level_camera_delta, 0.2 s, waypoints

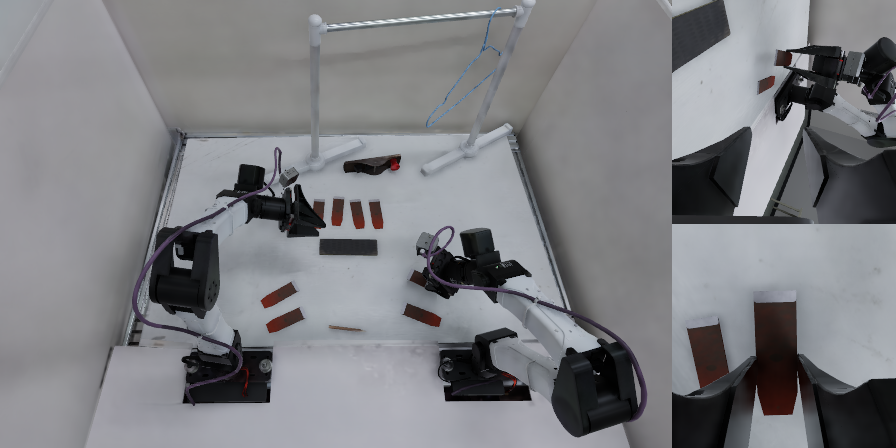R 243 914 360, -57 76 32, 49 0 87, 33. L -45 820 466, 93 37 8, 37 -93 -1, 43. Camera 978, 0 87 50, 100 0 0

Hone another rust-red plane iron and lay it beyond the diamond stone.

R441463531502484511467 L505501500499499500501
